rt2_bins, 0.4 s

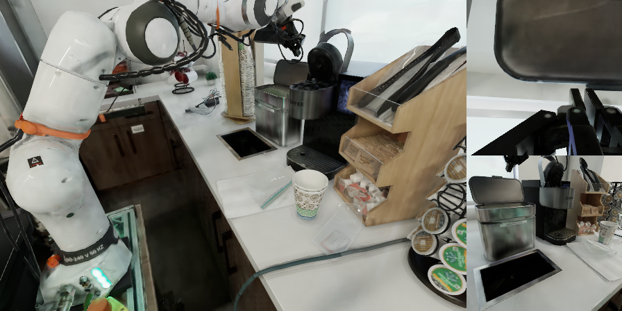R 834 284 365, 62 18 -76, -21 98 6, 8. Camera 199 -516 487, 32 80 -50, 91 -41 -9

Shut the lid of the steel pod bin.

0 157 134 108 127 121 129 255
